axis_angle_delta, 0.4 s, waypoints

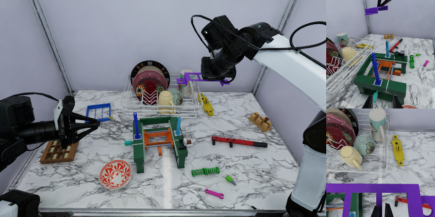R 381 -164 332, 68 5 -74, 4 -100 -3, 7. L 202 221 259, 43 -88 -19, -90 -42 -7, 24. Camera -186 11 652, 77 -1 -64, 0 -100 2

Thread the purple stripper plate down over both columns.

right position: -7.7 13.2 -1.4; rotation: -0.21 -0.38 0.90 5.6; gripper: 0.0
left position: 0.0 0.0 0.0; gripper: 2.4
